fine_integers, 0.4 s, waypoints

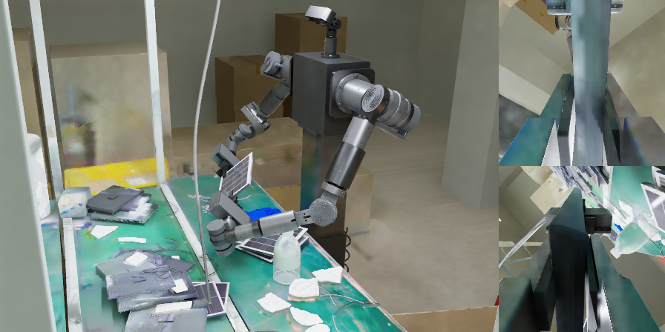R 364 -119 191, 40 90 -16, -67 16 -73, 11. L 404 87 201, -40 -90 16, 67 -16 72, 11. Camera 951 1735 944, -32 -88 -34, -94 35 0
36417,-11853,19145,-14574,9512,2444,1061,40390,8699,20053,14542,2472,-9565,1062

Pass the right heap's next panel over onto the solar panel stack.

36424,-11854,19151,-14572,9510,2440,6654,40388,8699,20051,14528,2482,-9566,0
